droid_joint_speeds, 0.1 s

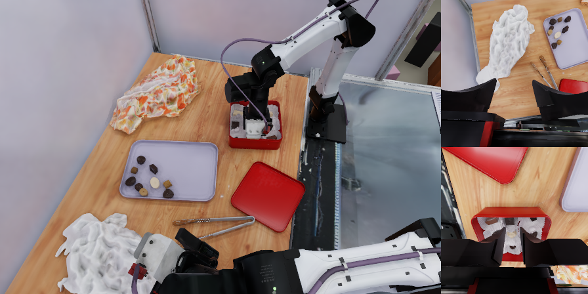R joints 31 88 58 -54 -18 -68, 218 -146 72, -8 33 -94, 98 18 -2, 34. L joints 22 66 65 -44 23 22, 301 368 232, 75 -12 -64, -16 -99 0, 86. Camera 192 428 817, 14 -54 -83, -97 -24 -1

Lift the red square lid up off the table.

[0.57, 0.27, 0.23, 0.63, 0.17, 1.34, 0.68, 0.00, 0.00, 0.00, 0.00, 0.00, 0.00, 0.00]
